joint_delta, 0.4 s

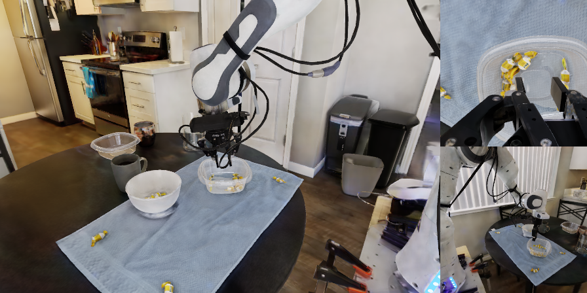R joints 11 23 -14 -118 1 132 56, 554 -41 108, -13 -8 -99, 84 52 -15, 33. Camera 130 571 502, 53 -74 -41, -82 -58 -1

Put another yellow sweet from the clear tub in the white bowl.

R493561499509533542530499
